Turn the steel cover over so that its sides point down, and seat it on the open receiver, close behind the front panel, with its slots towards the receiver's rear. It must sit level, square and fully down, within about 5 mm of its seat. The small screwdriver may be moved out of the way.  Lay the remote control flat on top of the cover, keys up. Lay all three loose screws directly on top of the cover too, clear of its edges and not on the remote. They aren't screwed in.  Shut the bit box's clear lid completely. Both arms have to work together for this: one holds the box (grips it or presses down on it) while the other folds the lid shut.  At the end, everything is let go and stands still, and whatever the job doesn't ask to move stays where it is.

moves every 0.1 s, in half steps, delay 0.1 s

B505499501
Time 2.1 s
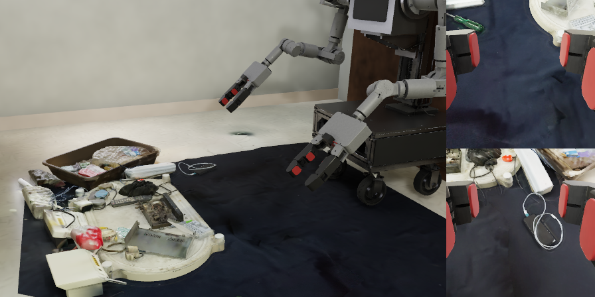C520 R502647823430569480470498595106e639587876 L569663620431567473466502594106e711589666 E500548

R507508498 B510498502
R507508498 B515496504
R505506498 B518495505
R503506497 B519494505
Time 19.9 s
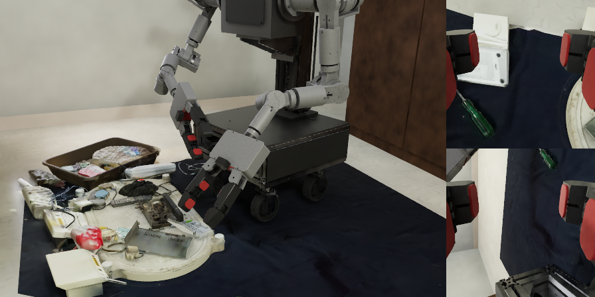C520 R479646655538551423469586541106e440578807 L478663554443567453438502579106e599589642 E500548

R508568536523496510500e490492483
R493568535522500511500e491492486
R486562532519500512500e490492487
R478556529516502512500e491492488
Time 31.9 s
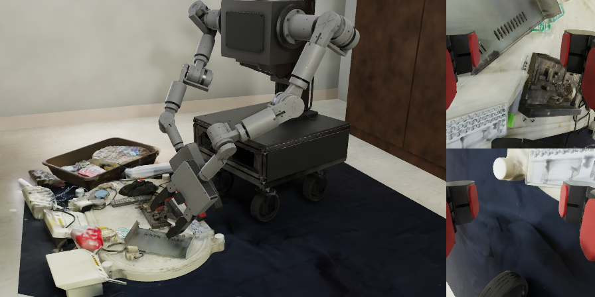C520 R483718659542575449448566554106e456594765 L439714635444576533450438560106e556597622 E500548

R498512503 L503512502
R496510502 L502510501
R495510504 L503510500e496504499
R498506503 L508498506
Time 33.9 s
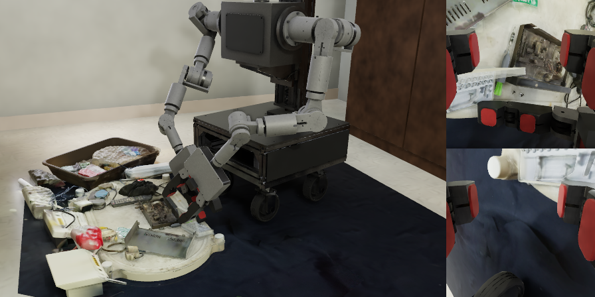C520 R483720659542575449448566554106e456595765 L452705647444576533450437560106e579611627 E500548

L515500514
L518498516
L521502519
L521508519
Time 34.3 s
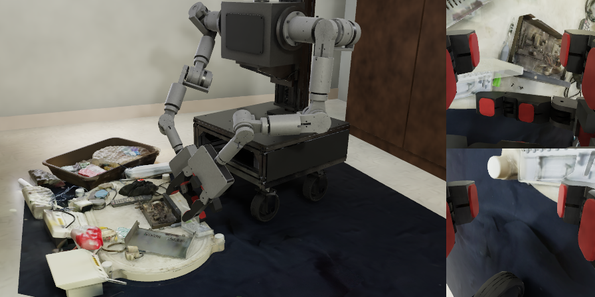C520 R483720659542575449448566554106e456595765 L455705651444576533450437560106e583613629 E500548

L520510517
L520512517
L516512515
L514512511
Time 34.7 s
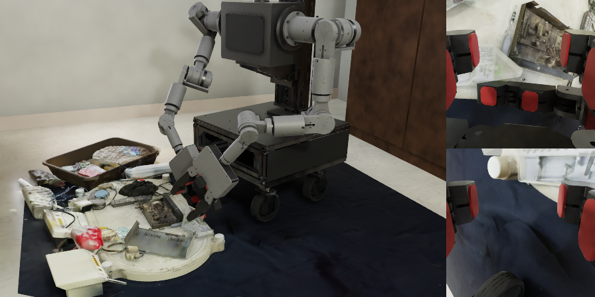C520 R483720659542575449448566554106e456595766 L460707654444576533450438560106e587614632 E500548

R504490495 L508508506
R509478492 L506506505
R508484496e489522527 L503504502
R510494510 L502506504
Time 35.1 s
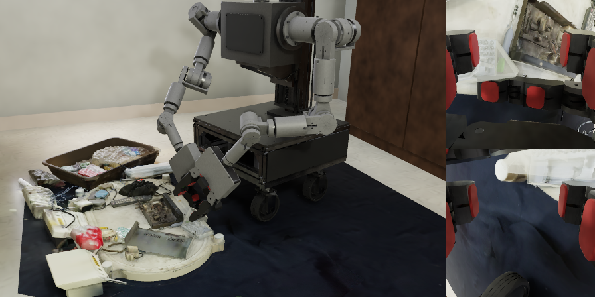C520 R484717658542575449448566554106e454598770 L461708656444576533450437560106e589615633 E500548

R515494516 L504508505
R516498525 L506510505
R514500528 L508510506
R513500525 L505510506
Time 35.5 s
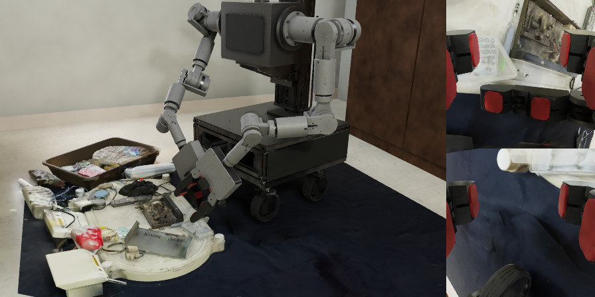C520 R487715662543575449448566554106e453602778 L462710656444576533450437560106e590615634 E500548

R510500517 L505508504
R507498520 L506512505
R506496525 L507520508
R504500521 L506516505
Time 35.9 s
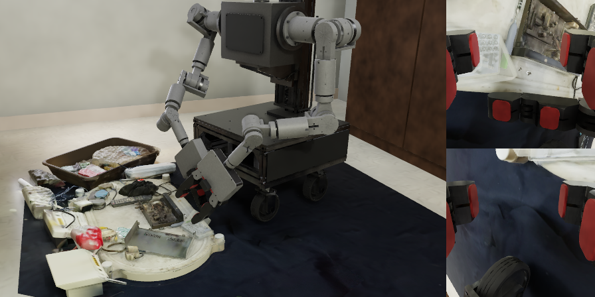C520 R489715666542575449448566554106e451605785 L463713657444576533450438560106e591615635 E500548

R497496518 L506516505
R496488515 L504518505
R494488515 L505518504
R492488517 L502514501
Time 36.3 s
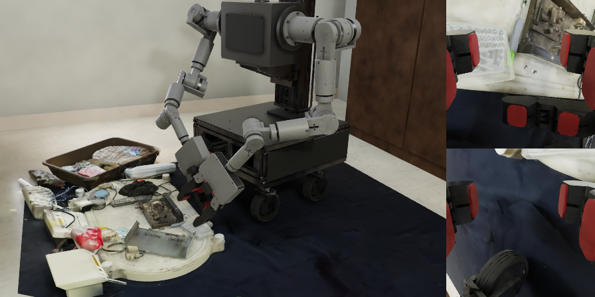C520 R488712669542575449448566554106e449606790 L464716658444576533450438560106e591616636 E500548

R492486517 L502512501
R492488517 L502510501
R492488517 L500508500
R492488517e478498519 L499508502
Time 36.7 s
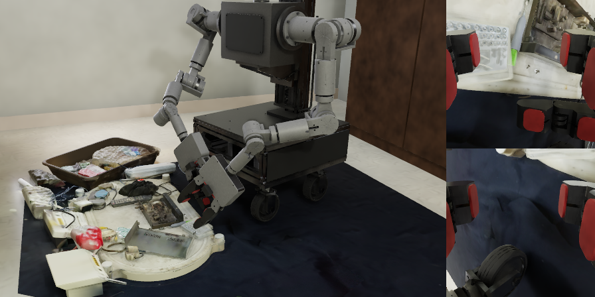C520 R487709673542575449448566554106e446606794 L464718658444576533450438560106e591616636 E500548

R492488517e477498517 L500508500
R494488518 L500508500
R492486514 L502506501
R491486516
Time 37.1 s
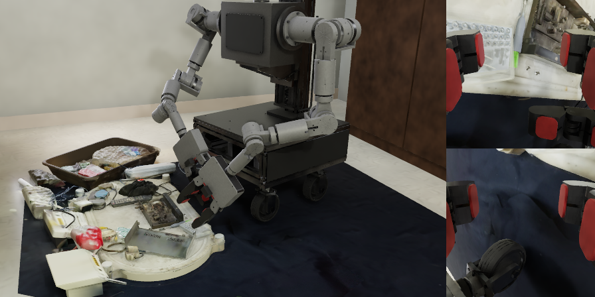C520 R486707676543575449448566554106e442606798 L464719659444576533451437560106e590616636 E500548

R492490514 L500492500
R494492508 L500482500
R495492506 L500480497
R495494506 L500482497
